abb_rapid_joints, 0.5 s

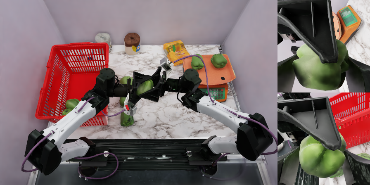R joints 35 76 47 36 -49 25, 227 25 310, 10 99 8, 93 -6 -36, 77. L joints -34 66 49 4 54 84, 236 8 309, 1 -99 -14, -28 13 -95, 83. Camera -159 45 959, 49 0 -87, 0 -100 0
T_ROB_R: MoveAbsJ [34.9,75.7,46.9,35.6,-49.3,25.5], vmax, fine, tool0;
T_ROB_R: g_MoveTo 76.9;
T_ROB_L: MoveAbsJ [-33.7,66.0,49.0,4.3,54.4,84.2], vmax, fine, tool0;
T_ROB_L: g_MoveTo 83.5;

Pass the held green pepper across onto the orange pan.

T_ROB_R: MoveAbsJ [34.9,75.7,46.9,35.6,-49.2,25.9], vmax, fine, tool0;
T_ROB_R: g_MoveTo 36.0;
T_ROB_L: MoveAbsJ [-33.8,65.9,49.0,4.2,54.3,84.7], vmax, fine, tool0;
T_ROB_L: g_MoveTo 103.6;
